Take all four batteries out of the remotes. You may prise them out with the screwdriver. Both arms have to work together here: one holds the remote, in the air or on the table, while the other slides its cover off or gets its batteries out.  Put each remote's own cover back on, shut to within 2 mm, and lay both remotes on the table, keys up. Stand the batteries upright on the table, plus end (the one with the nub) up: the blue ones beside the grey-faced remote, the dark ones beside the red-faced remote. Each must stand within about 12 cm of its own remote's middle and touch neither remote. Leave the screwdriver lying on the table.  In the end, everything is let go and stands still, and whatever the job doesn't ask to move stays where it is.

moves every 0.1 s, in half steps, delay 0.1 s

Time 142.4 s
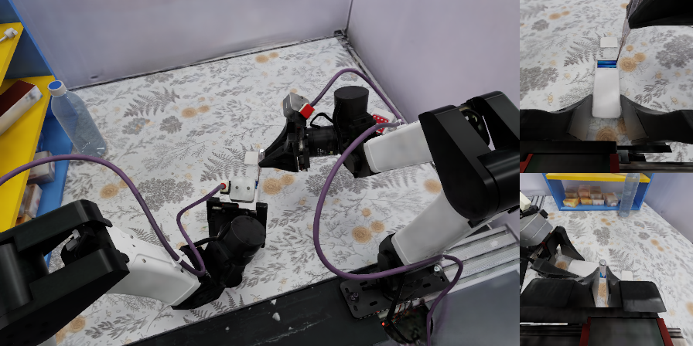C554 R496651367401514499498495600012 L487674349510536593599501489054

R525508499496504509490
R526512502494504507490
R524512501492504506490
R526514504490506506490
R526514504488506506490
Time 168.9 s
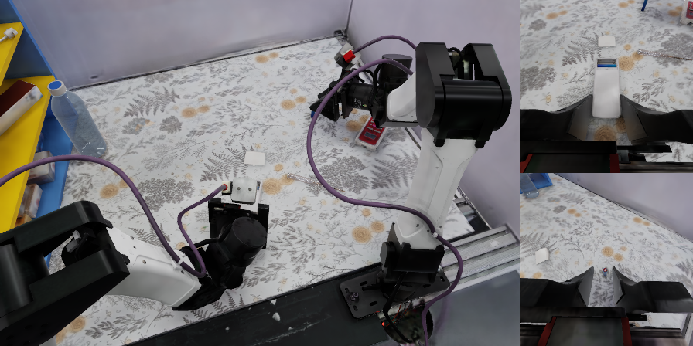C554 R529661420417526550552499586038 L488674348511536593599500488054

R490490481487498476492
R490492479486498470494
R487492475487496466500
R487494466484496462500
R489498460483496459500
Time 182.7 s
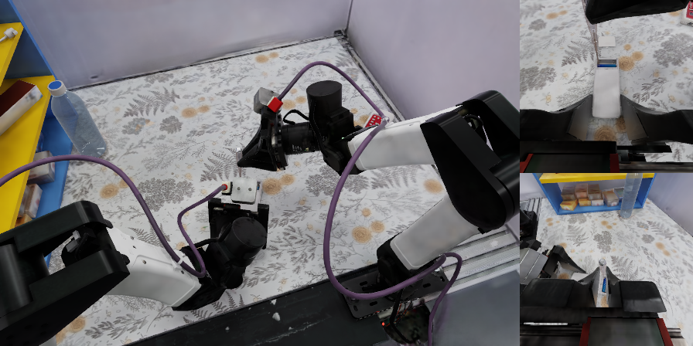C554 R485648365402521501501500600012 L488674348511536593599500488054

R493504503
R491504504
R488506506
R485506505
R487504505
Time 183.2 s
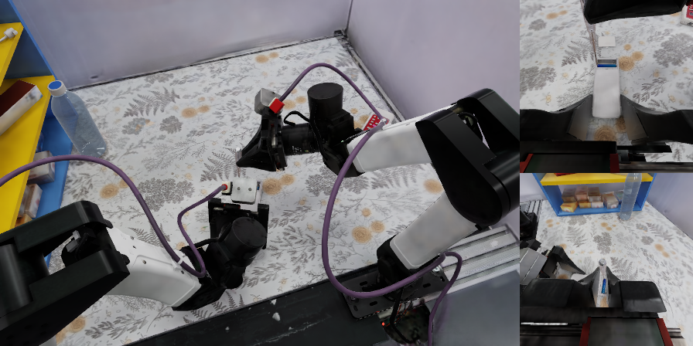C554 R484649365402520501501500600012 L488674348511536593599500488054

R490502506
R492496506
R492494506
R492494506
R492494506
R492494506
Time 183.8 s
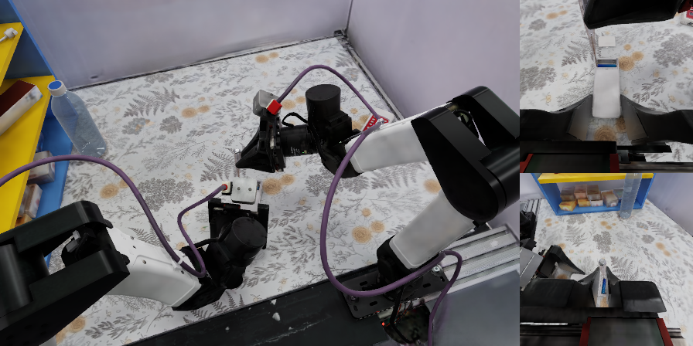C554 R484650365402521502502500600012 L488674348511536593599500488054

R493494505
R495492505
R495492503
R495492503
R497492503
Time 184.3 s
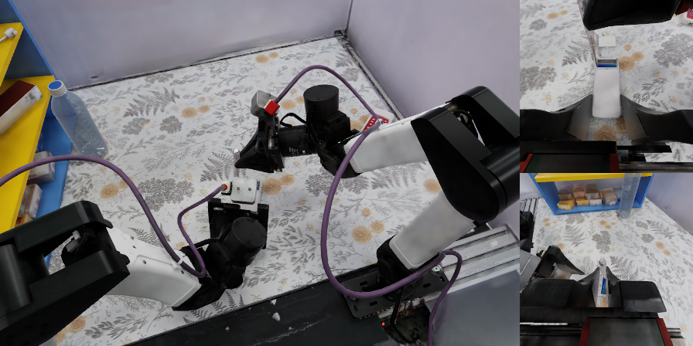C554 R483650365402522503503500600012 L487674348511536593599500488054

R497492503
R497492503
R497492503
R500494502
R500494502
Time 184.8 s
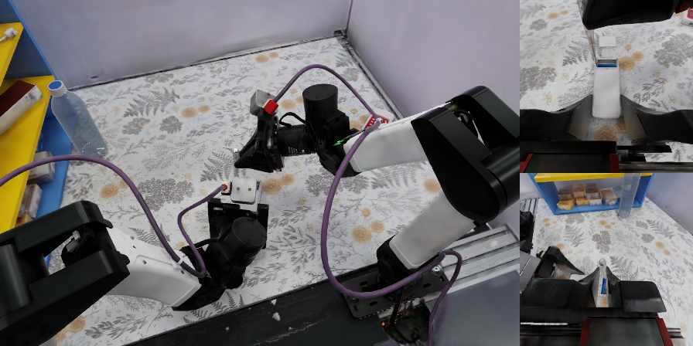C554 R483649366402521503503500600012 L487674348510536593599500489054

R500494502
R500494502
R500494502
R500494502
R498496500
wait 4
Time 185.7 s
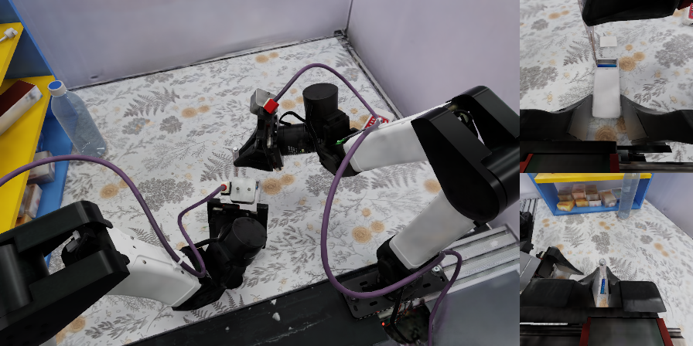C554 R483649366402521503503499600012 L487674348510536593599501489054

R500506498
R503512497
R503512497
R503520495
R504528493 L504500501
R504528491 L506500501
R507528489495498497490 L506500499
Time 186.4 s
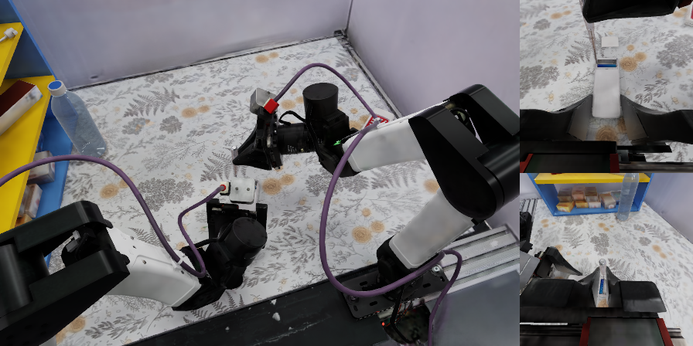C554 R482649367402519504503497600012 L486674348508536593600501491054

R507526487495500497490 L508500500
R507526487493500496490 L508500500498506498490
R507526485493498496490 L508500500498506498490
R509526488493500496490 L508500500498506498490
R509524488493500496490 L508500500498506498490
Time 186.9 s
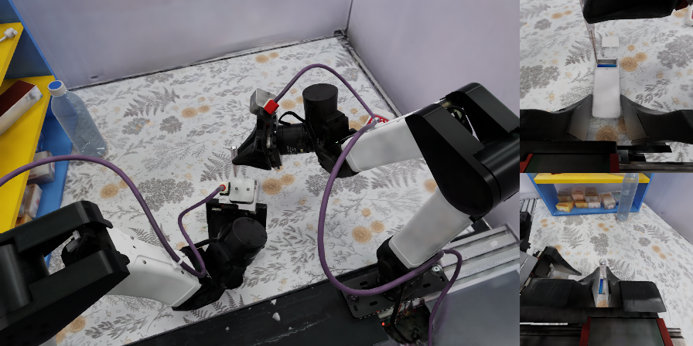C554 R482649367402519504503497600012 L486674348508536593600501491054

R507522487493498494490 L508500500498506498490
R505518489493498494490 L508500500498506498490
R505518489493498494490 L508500500498506498490
R504516491493500494490 L508500500498506498490
R506516491491500496490 L508500500498506498490
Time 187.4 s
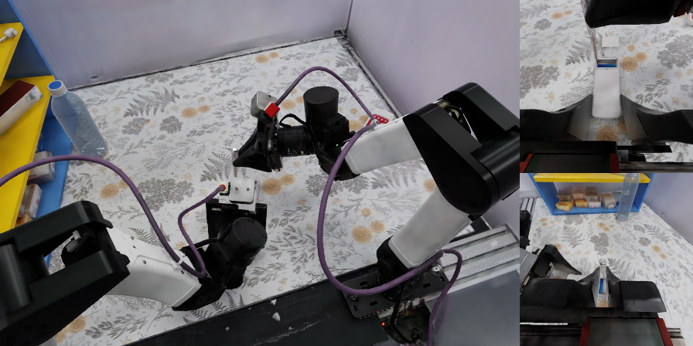C554 R482650366402519503503495600012 L486674348508536593600501491054

R506514493491500496490 L508500500498506498490
R504514493491500496490 L508500500498506498490
R502512490491500496490 L508500500498506498490
R502512490491500496490 L508500500498506498490
R504510493492500498490 L508500500498506498490
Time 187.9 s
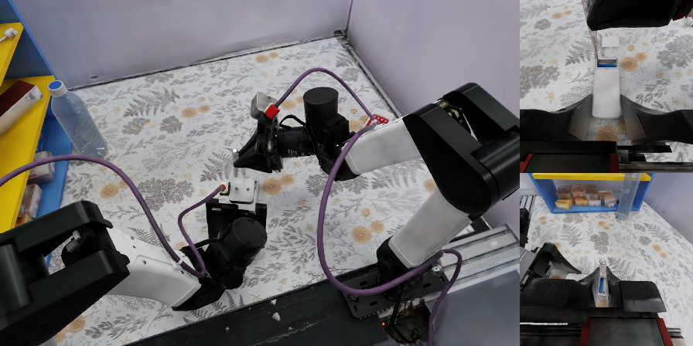C554 R483650366402520504503496600012 L486674348508536593600501491054

R503508495492500498490 L508500500498506498490
R503508495492500498490 L508500500498506498490
R501508494494500499490 L508500500498506498490
R502508492494500499490 L508500500498506498490
R501506494494500499490 L508500500498506498490
R503506495494500499490 L508500500498506498490
R503506497494500499490 L508500500498506498490
R503506495494500499490 L508500500498506498490
R501506494494498499490 L508500500498506498490
R501506494494498499490 L508500500498506498490
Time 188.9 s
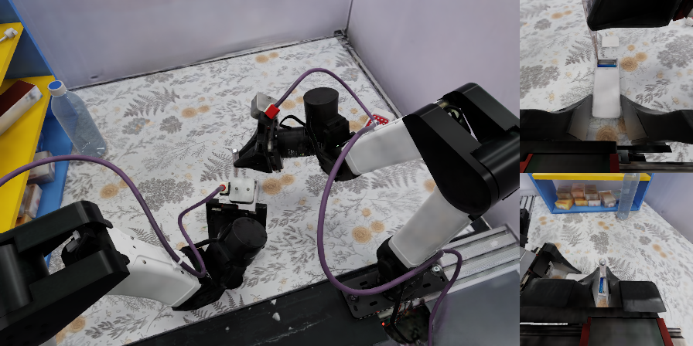C554 R483651366402519504503496600012 L486674348508536593600501491054

R495506495494498490490 L508500500498506498490
R489506495493498484490 L508500500498506498490
R484508498493500476490 L508500500
R480510498494498472490 L508500500
R478510497496498470490 L508500500
R478512497497496469490 L508500500
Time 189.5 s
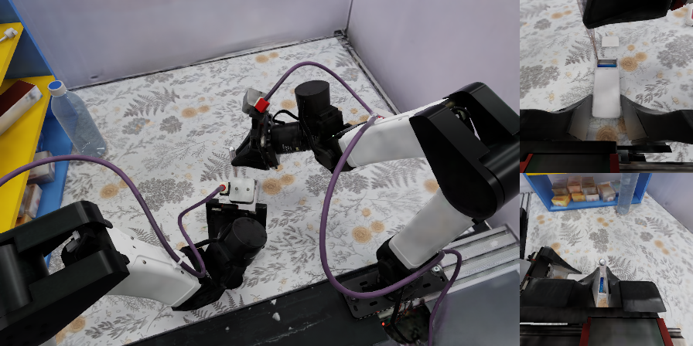C554 R480651368405530504505501600012 L486674348508536593600501491054

R485510494499496475490 L508500500
R487512495499496475490 L508500500
R485512494499496475490 L508500500
R487510495499496479490 L508500500
R484512496499496477490 L508500500
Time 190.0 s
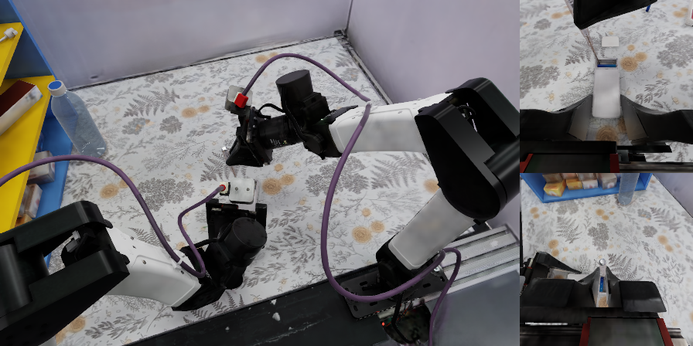C554 R478651368409541504505502600012 L486674348508536593600501491054

R484512496499496475490 L508500500
R484512496499496477490 L508500500
R491510494500496484490 L508500500
R495510493502494490490 L508500500
R497508493502494492490 L508500500
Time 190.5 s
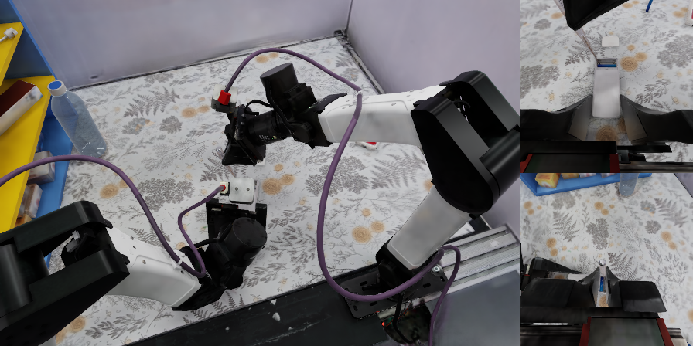C554 R476652368412548503506503600012 L486674348508536593600501491054

R497508493502494492490 L508500500
R497508493502494492490 L508500500
R497508493501496494490 L508500500
R499506496 L508500500
R501506496 L508500500
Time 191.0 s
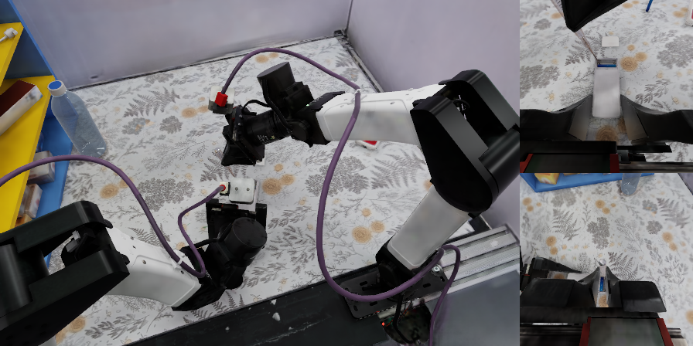C554 R476652368413550502503502600012 L486674348508536593600501491054

R500506498 L508500500
R500506498 L508500500
R500506498 L508500500
R500504498 L508500500
R502504498 L508500500
R500504498 L508500500
R502504498 L508500500
R502504498 L508500500
R502504498 L508500500
R496506499499498496490 L508500500
R490506500497496493490 L508500502
R484506498498496491490 L508500500
R482506498500494492490 L508500500
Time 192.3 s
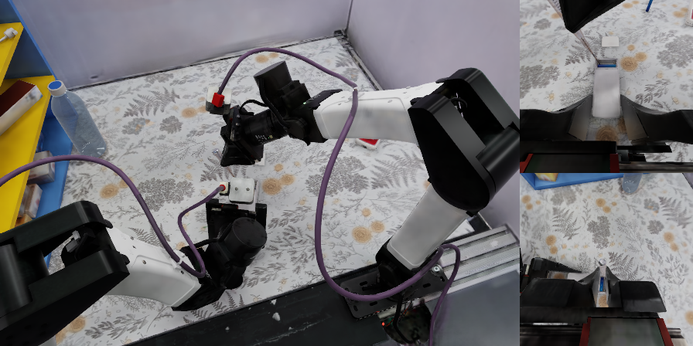C554 R475653368415553501503503600012 L486674348508536593600501491054

R487504495501494494490 L508500500
R491502496 L508500500
R495500497 L508500502
R495500497 L508500500
R495500497 L508500500
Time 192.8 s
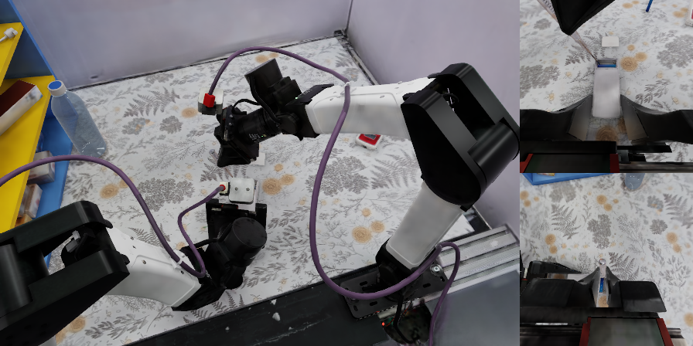C554 R473653368417555500501502600012 L486674348508536593600501491054

R495500497 L508500500
R497500497 L508500500
R497500497 L508500500
R497500497 L508500500
R496500499 L508500500
R496500499 L508500500
R497500497 L508500500
R497500497 L508500500
R490482500 L508500500
R484466500 L508500500
R478450499 L508500500
R473434500 L508500500
R473434500502498511490 L508500500
R474438498503496515490 L508500502
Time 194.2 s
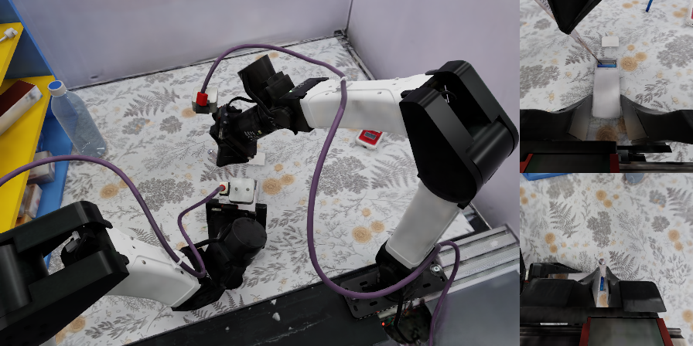C554 R473652368421561499502504600012 L486674348508536593600501491054

R475444501504496517490 L508500502
R475446501504496517490 L508500502
R475446501504496517490 L508500502
R475448502504496517490 L508500502
R477450503506496518490 L508500502
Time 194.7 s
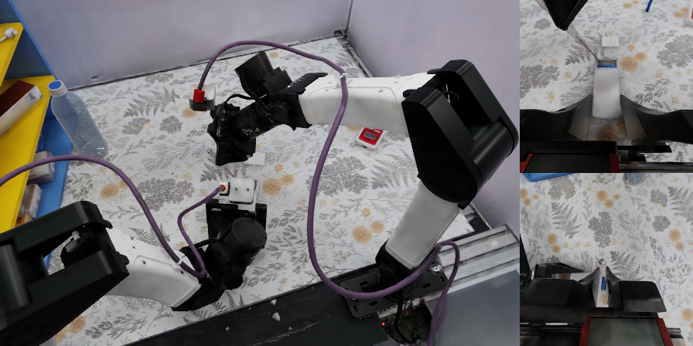C554 R473652365421562495501509600012 L486674348508536593600501491054

R479448522516498520490 L508500502
R479450522516498520490 L508500502
R479452522514498518490 L508500502
R479456520514498518490 L508500502
R483468529518500512490 L508500502
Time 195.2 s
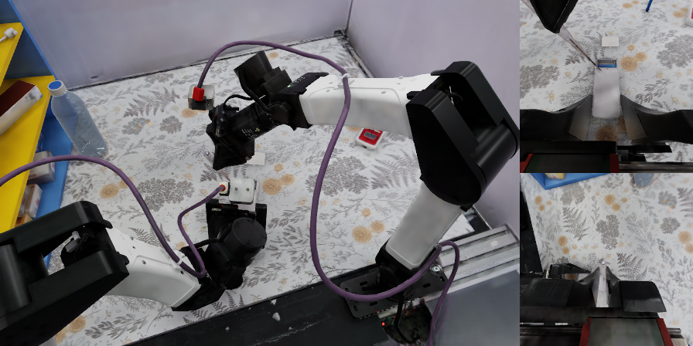C554 R471647363418557492499512599012 L486674348508536593600501491054

R490480537521504507490 L508500502
R492490533519504504490 L508500502
R496496528516504502490 L508500502
R499502522515504499490 L508500502
R502506517511504496490 L508500502
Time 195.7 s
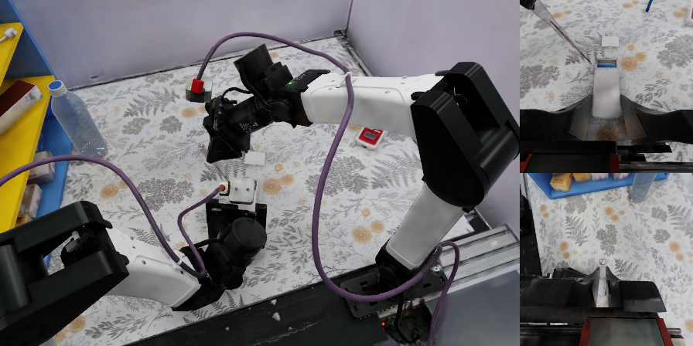C554 R469645365416554495498506600012 L486674348508536593600501491054

R504506511507504497490 L508500502
R503506505 L508500502
R504506501 L508500502
R503506497 L508500502
R503506495 L508500502
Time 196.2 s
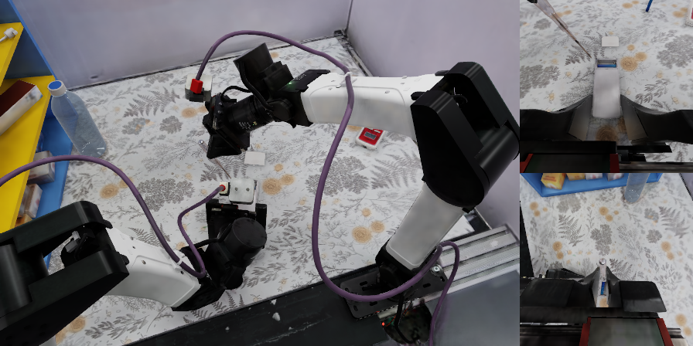C554 R469645367416555499500502600012 L486674348508536593600501491054

R503506495 L508500502
R503506495 L508500502
R503504495 L508500502
R503506495 L508500502
R503506495 L508500502
R503506495 L508500502
R516504493498498508490 L508500502
R526502494500498518490 L508500502
R536498494500498529490 L508500502
R534488502502498535490 L508500502
R528482504504498538490 L508500502
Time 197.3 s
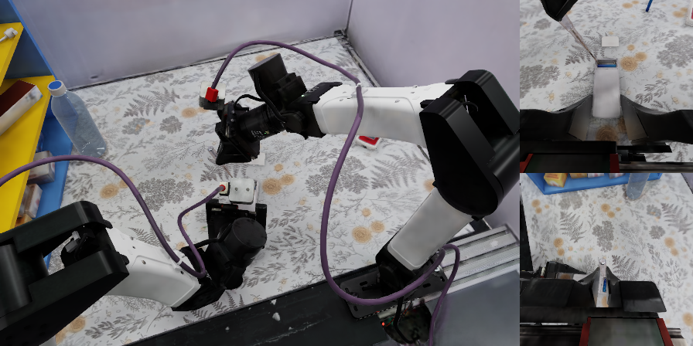C554 R476648365413549499501503600012 L486674348508536593600501491054

R520480502504496538490 L508500502
R510480502504496530490 L508500502
R508480502502496527490 L508500502
R507480504502496525490 L508500502
R514486501501496523490 L508500502
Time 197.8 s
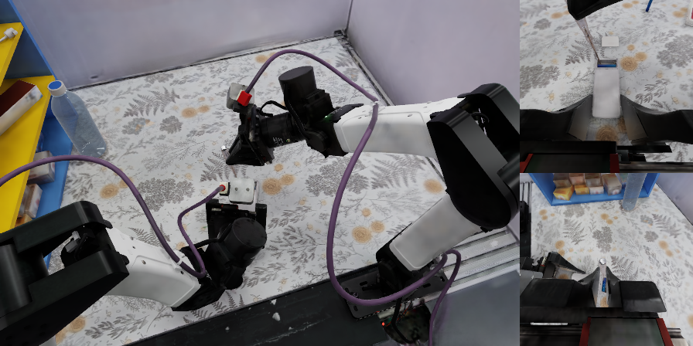C554 R479647365406534500500500600012 L486674348508536593600501491054

R510488502500498516490 L508500502
R508488500500496516490 L508500502
R510488500500498516490 L508500502
R516494500498498518490 L508500502
R514496501497498514490 L508500502
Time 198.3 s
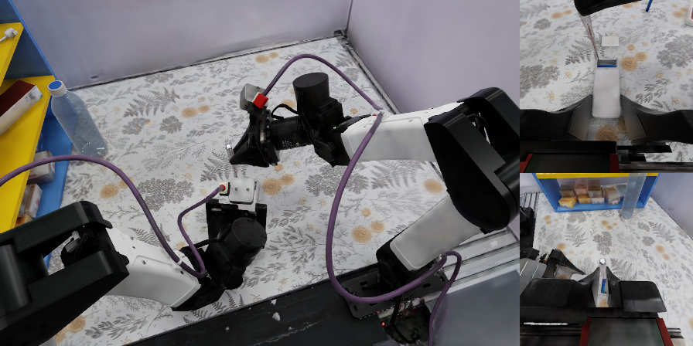C554 R482647365403524500500499600012 L486674348508536593600501491054

R506492501498498510490 L508500502
R502492502499498506490 L508500502
L508500502
L508500502
R504504501 L508500502
